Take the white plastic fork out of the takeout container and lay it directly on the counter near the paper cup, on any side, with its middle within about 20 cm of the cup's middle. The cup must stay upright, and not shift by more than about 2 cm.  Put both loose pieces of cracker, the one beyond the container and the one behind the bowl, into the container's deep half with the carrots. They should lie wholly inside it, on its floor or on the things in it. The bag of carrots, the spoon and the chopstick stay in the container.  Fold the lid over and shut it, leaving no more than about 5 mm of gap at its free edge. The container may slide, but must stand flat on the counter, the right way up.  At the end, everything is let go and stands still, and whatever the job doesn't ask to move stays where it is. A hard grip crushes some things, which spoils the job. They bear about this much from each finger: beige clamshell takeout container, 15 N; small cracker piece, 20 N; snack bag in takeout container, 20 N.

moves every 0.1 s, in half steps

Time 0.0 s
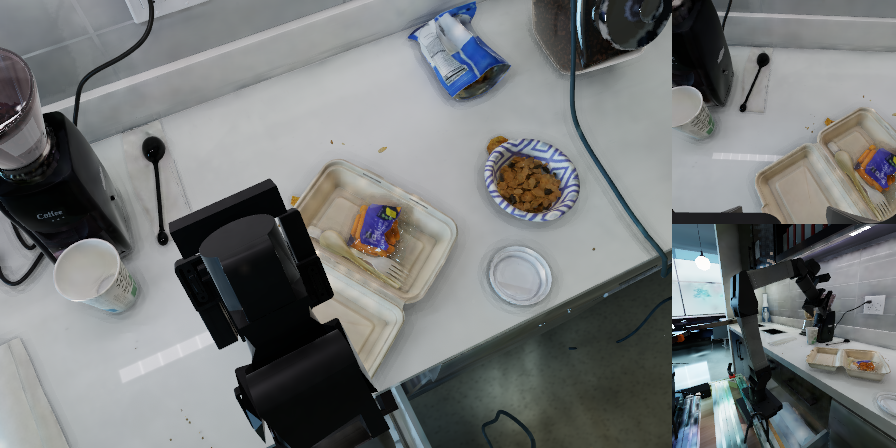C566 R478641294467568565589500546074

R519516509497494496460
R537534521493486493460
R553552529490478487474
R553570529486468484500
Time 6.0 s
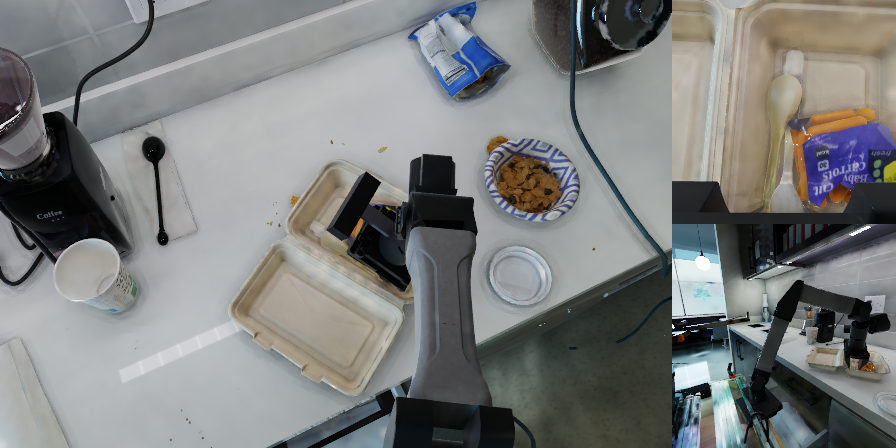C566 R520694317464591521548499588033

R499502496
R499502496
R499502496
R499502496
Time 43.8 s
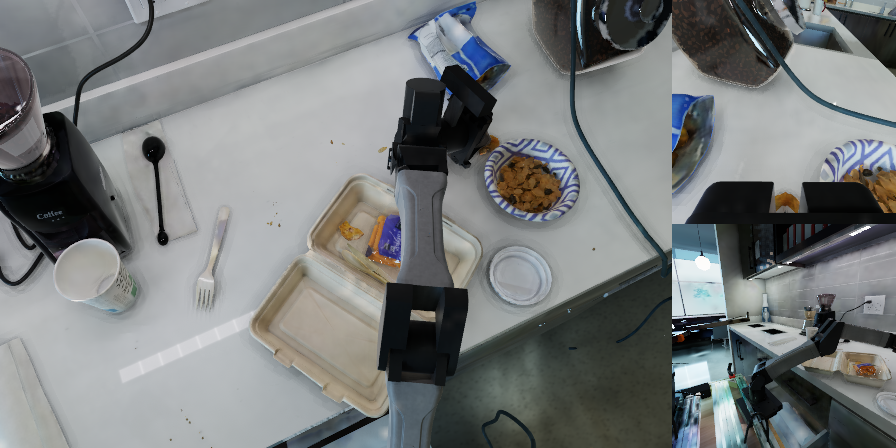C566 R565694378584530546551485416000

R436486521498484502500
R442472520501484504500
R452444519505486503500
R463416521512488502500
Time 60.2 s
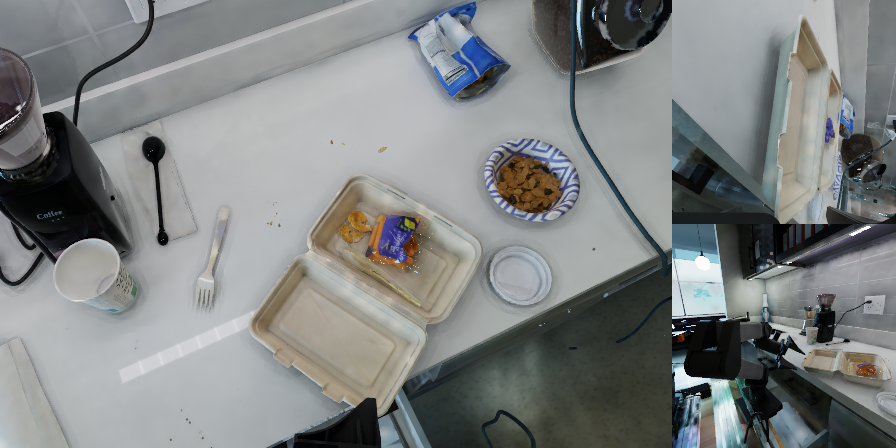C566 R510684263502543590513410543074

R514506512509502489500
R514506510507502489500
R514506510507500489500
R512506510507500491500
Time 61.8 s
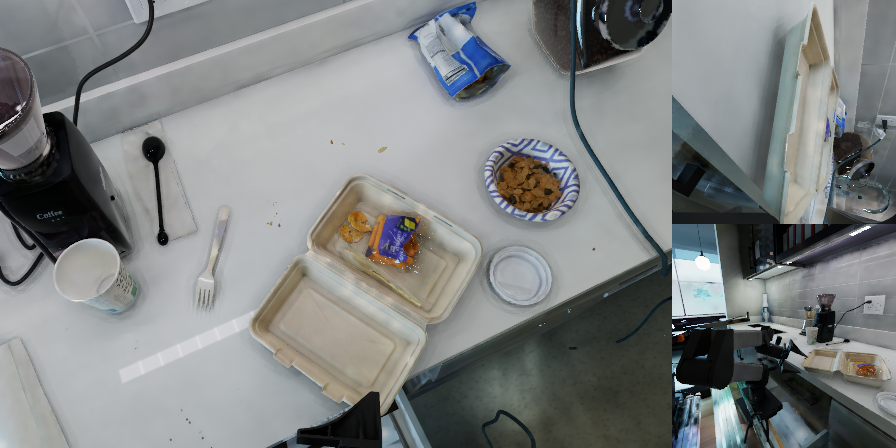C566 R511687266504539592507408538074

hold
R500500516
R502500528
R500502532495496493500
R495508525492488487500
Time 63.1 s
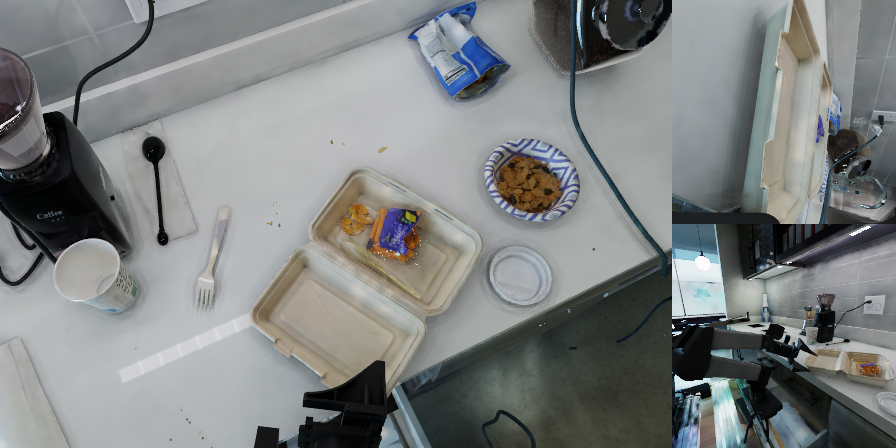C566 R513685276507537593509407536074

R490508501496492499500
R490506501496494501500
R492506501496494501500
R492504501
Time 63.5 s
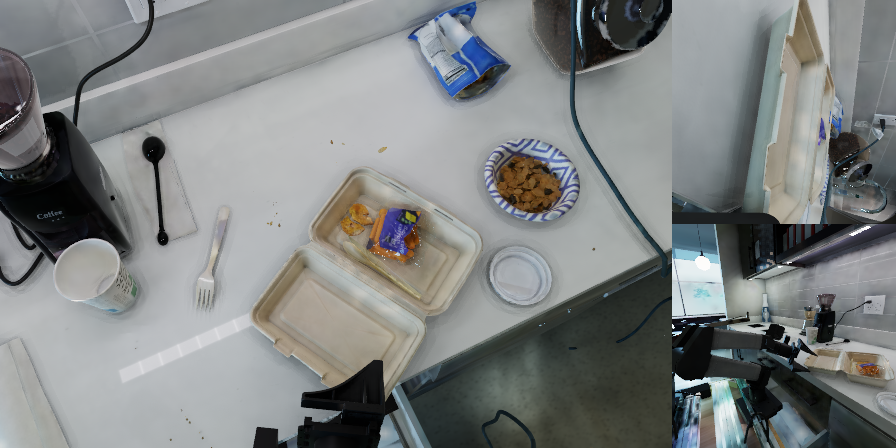C566 R513686276506538592508407537074

R494504501
R496502501
hold
hold
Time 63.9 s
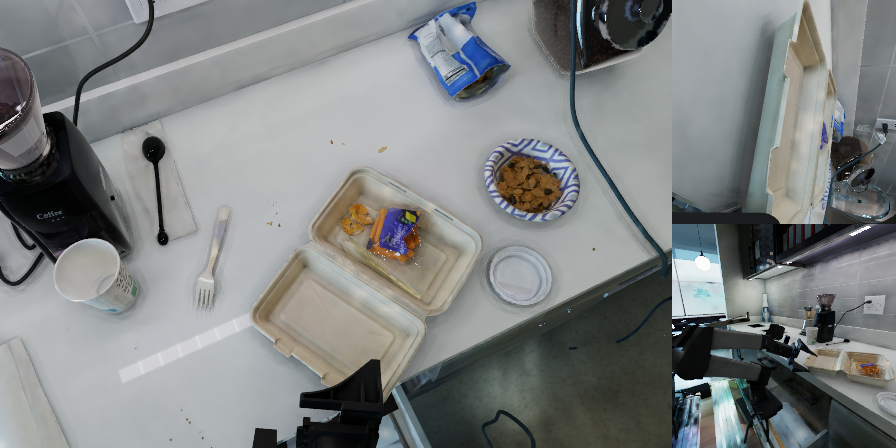C566 R512686276504538592507408538074

hold
hold
R501500504
R499502508
R497502510502502500500
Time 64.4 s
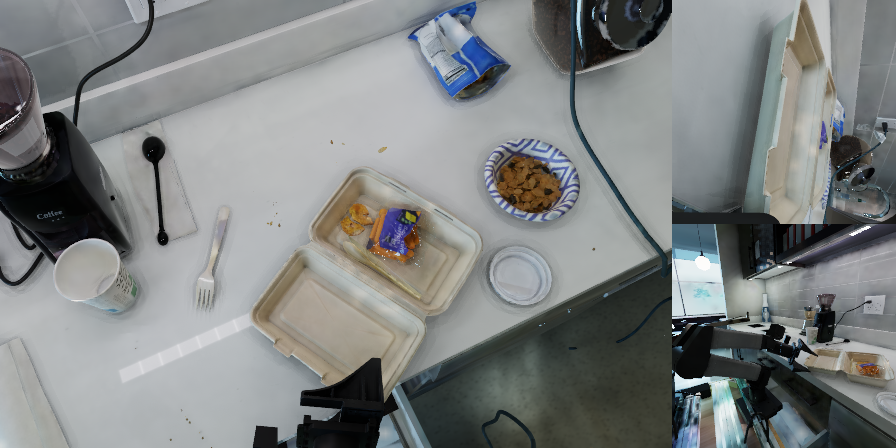C566 R512686277504538592508408538074

R496504513
R498506512
R500506512498502498500
R499506508
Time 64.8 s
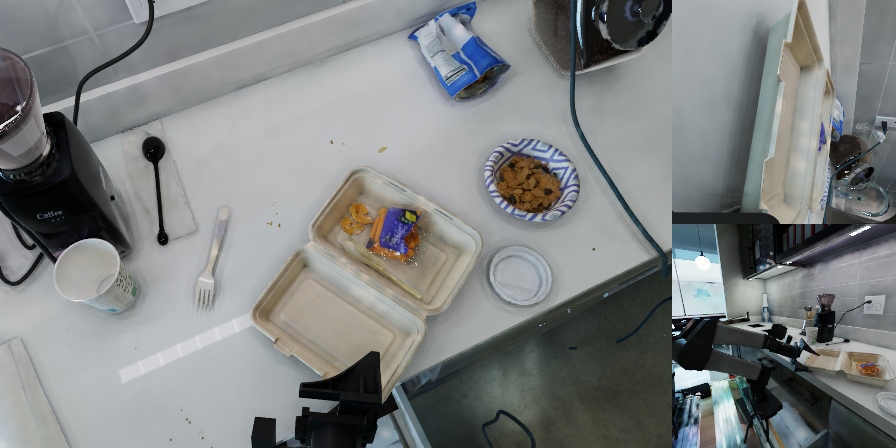C566 R512686279506538592508408538074

R499504504
hold
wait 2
R498488500501498510500
R500474498501498520500
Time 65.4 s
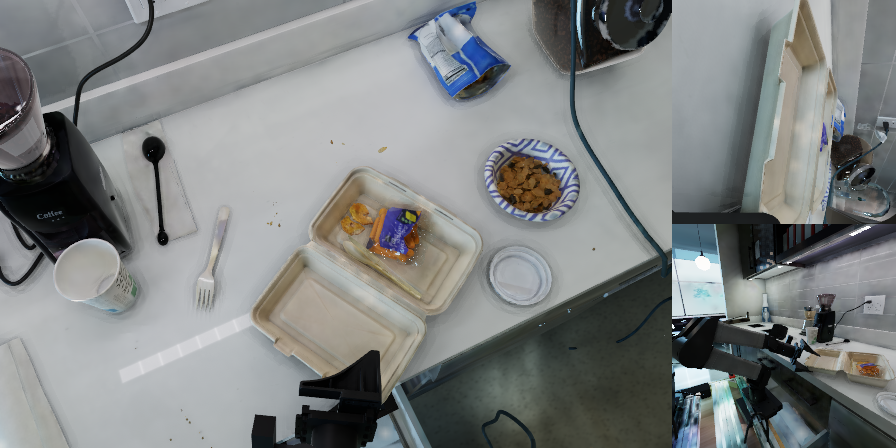C566 R512687279505539592508408539074

R501458496500496532500
R500438498502494546500
R493420505506492558500
R489414510505490562500
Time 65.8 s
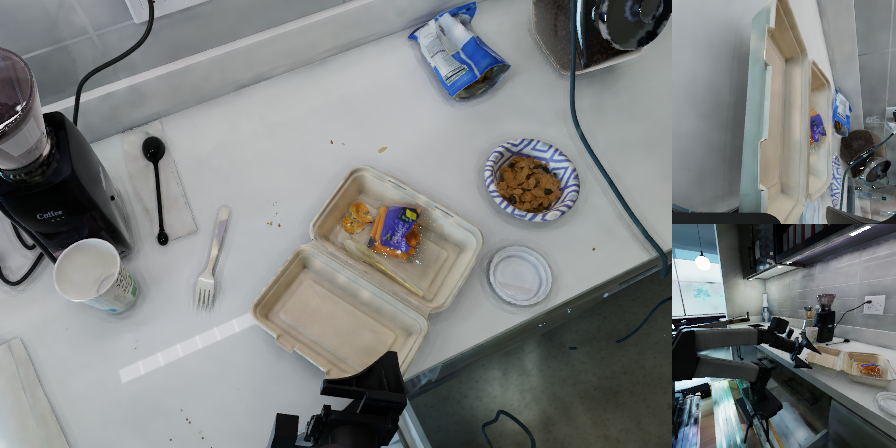C566 R516680278500541591525412540074

R486420512502486560500
R484426514500482561500
R482432519498478559500
R481434521494476559500
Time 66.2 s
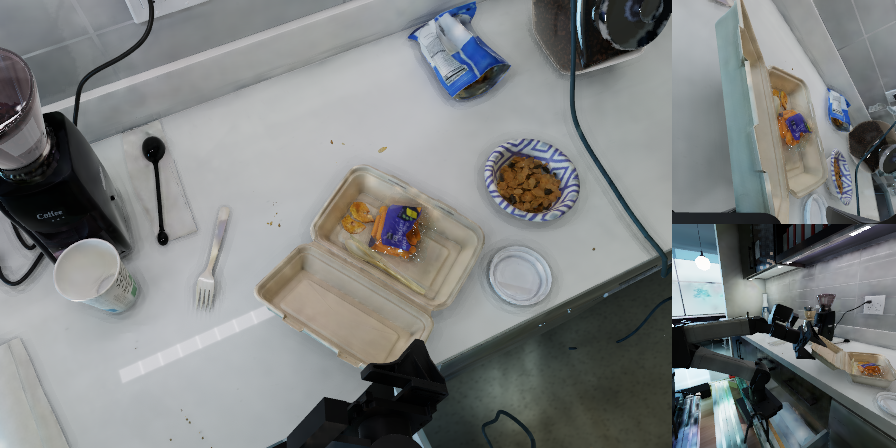C566 R521670280491540591549422539074

R477440525492474560500
R478440529494472559500
R480444533496472559500
R483448537496474557500
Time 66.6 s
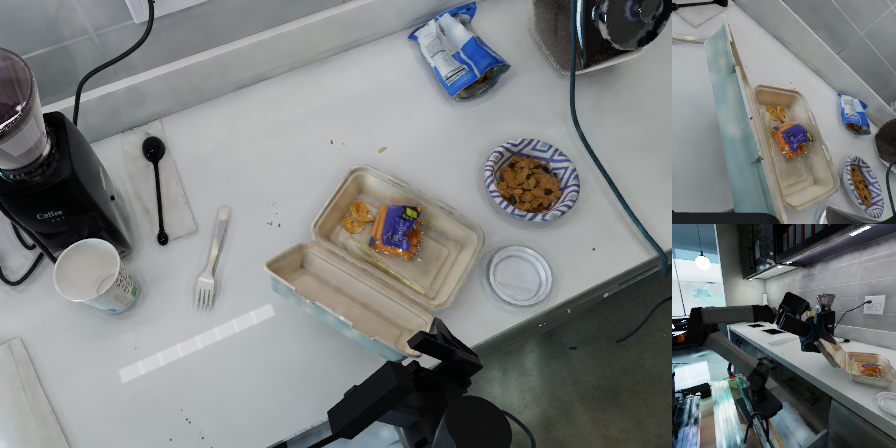C566 R525665286475541588566441547074

R485452538496474557500
R489454540494478555500
R494460541491480554500
R496458543491482552500
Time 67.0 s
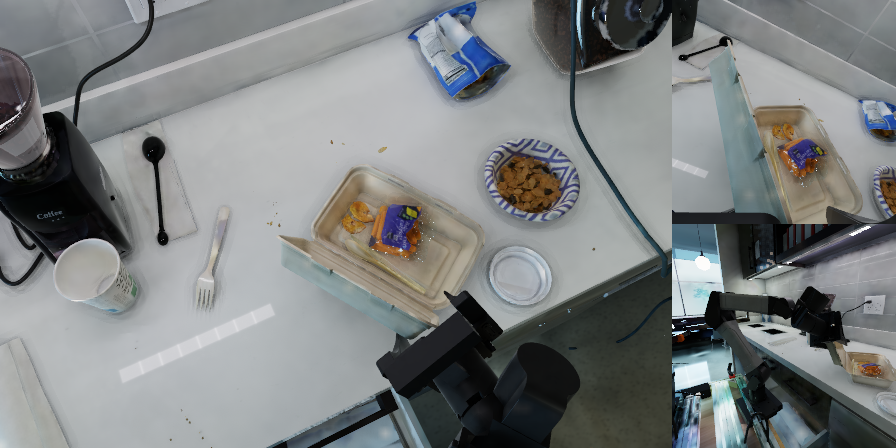C566 R527663293457538582575465556074

R498464545489486552500
R500468546487488550500
R502472546483492549500
R507476548481494549500
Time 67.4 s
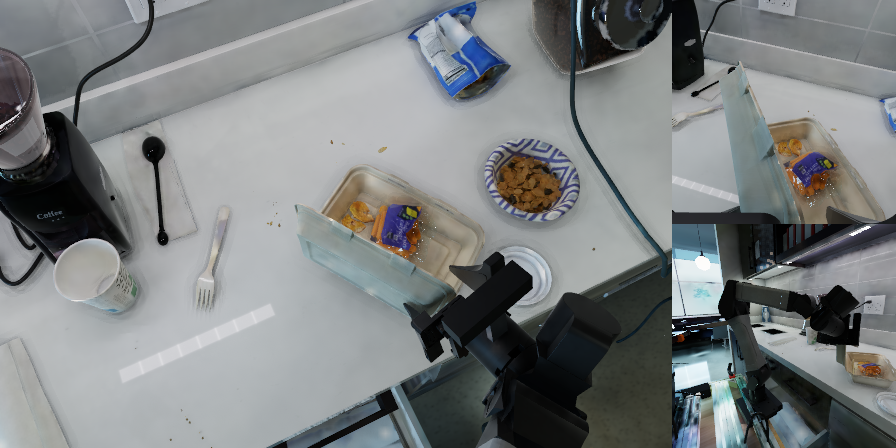C566 R529662301444533576578491562074

R508480545481498549500
R510484545478502547500
R512488543476508548500
R516490542476510546500
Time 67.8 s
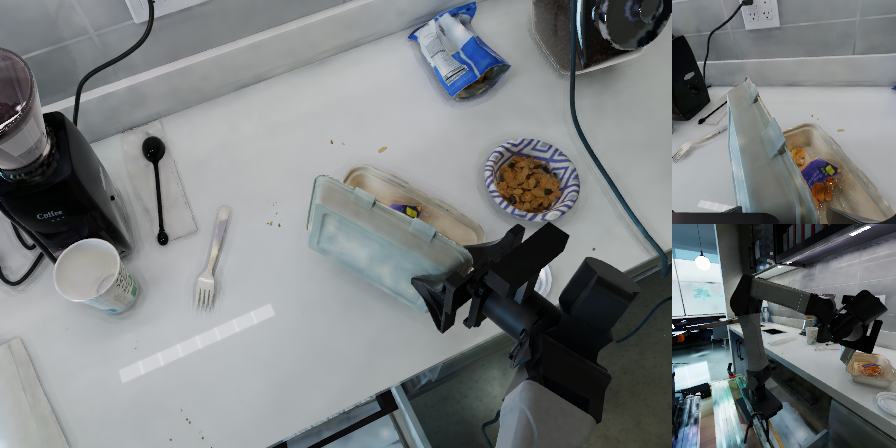C566 R532663309438527574578515560074

R517500536472512548500
R519508534468514549500
R522518527467514549500
R524522525467512549500
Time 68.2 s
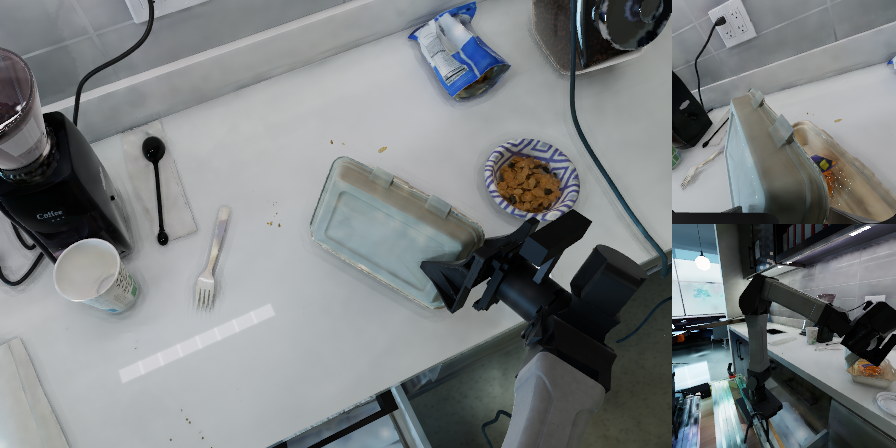C566 R536667314437523574575541551074

R525524523466512547500
R525522521466512545500
R523516521468512543500
R523512521469512541500
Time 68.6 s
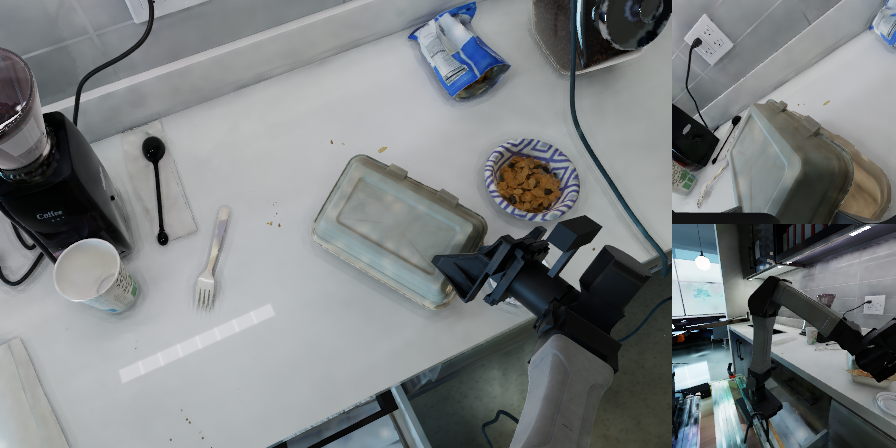C566 R540674316437522574567564538074

R532498500474508532500
R543488478481506525500
R552454466495504509500
R554432466508500497500
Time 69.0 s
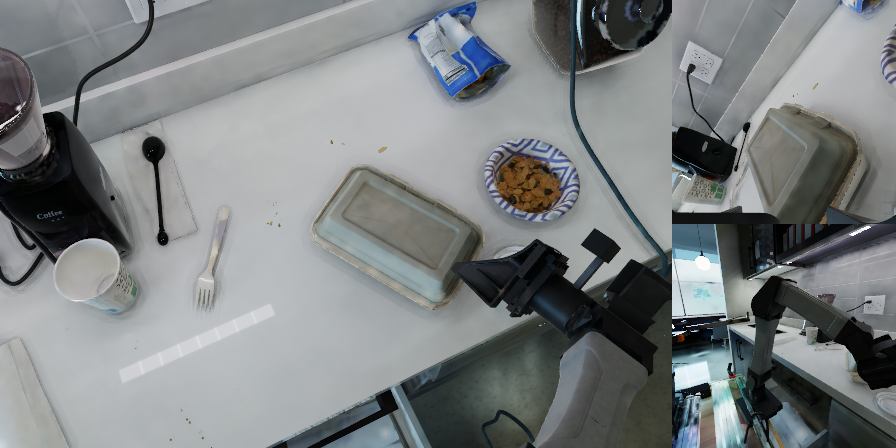C566 R545672310436523574553582520074

R542418482518496487500
R534424497524494481500
R519454505518496483500
R514480510514496486500
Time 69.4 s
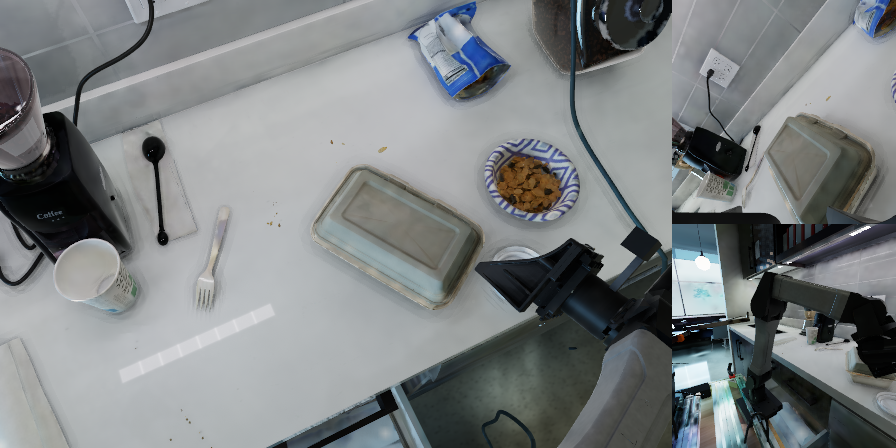C566 R549661307436521574556578526074

R509496509507498491500
R509496507503500494500
R507496507
R507496507
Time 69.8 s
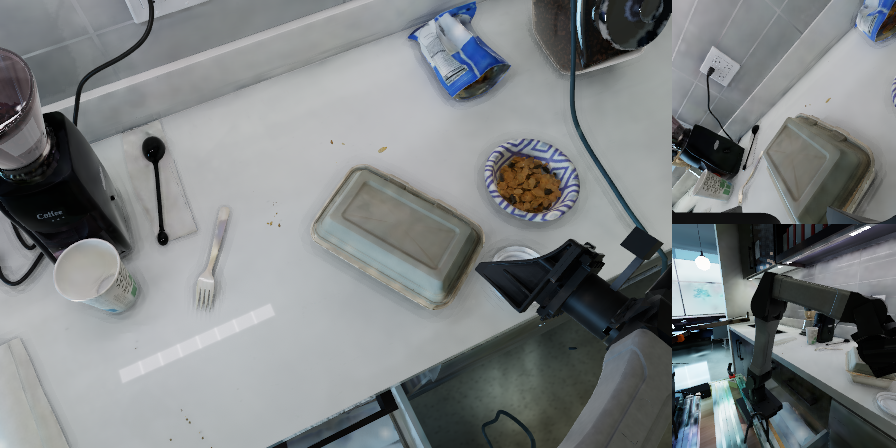C566 R549661308436521574558577528074

R507496507
R505498505
R503502504
R502504502
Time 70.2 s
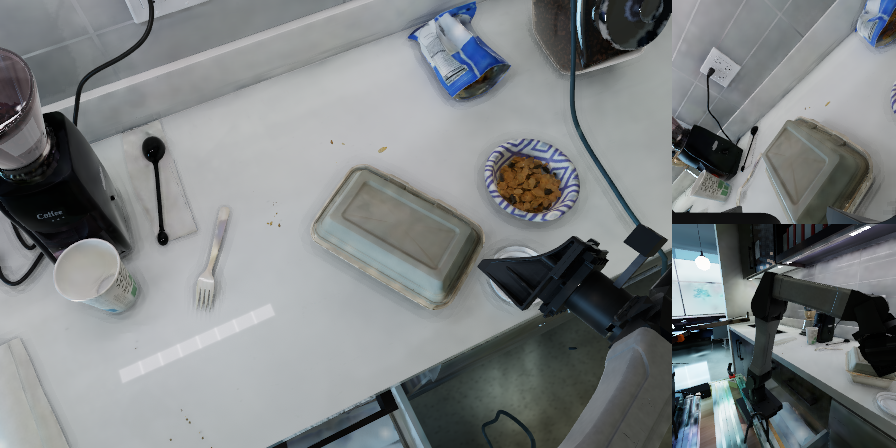C566 R550660308437521575559576529074

hold
hold
hold
hold
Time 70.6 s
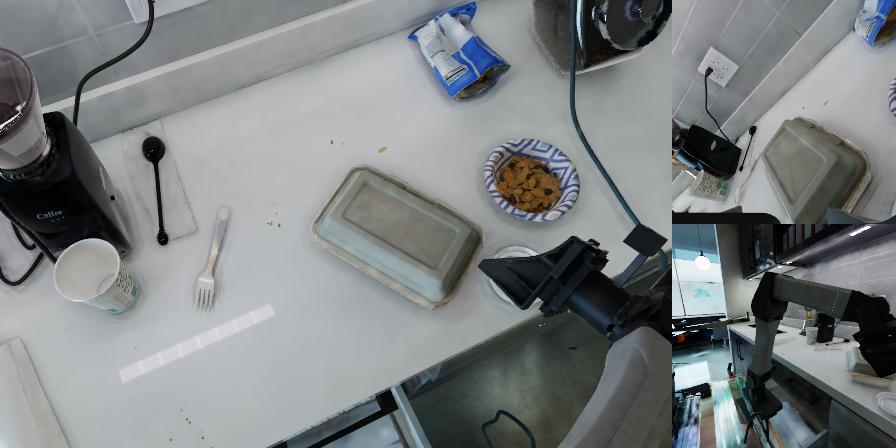C566 R550661308437521575559576528074

hold
hold
hold
hold
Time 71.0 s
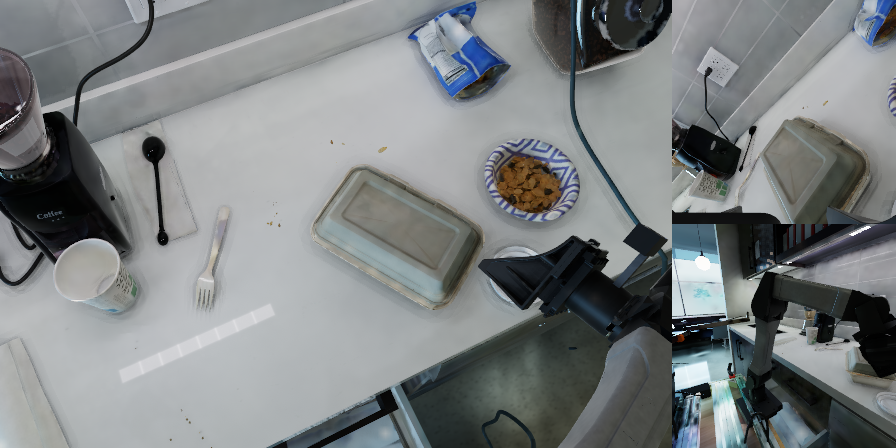C566 R550661308437521575559576528074

hold
hold
hold
hold
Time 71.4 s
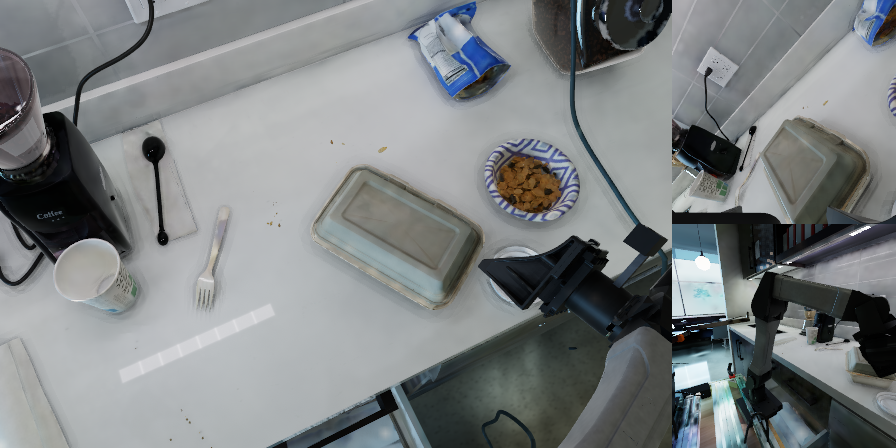C566 R550661308437521575559576528074

hold
hold
hold
hold
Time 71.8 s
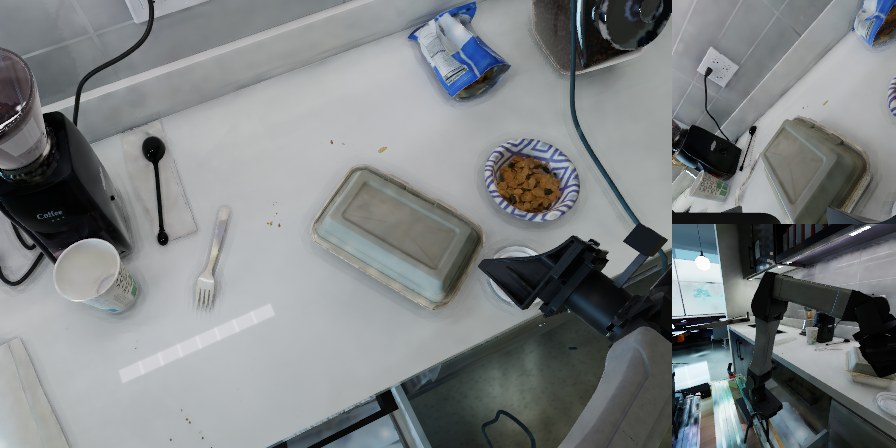C566 R550661308437521575559576528074

done
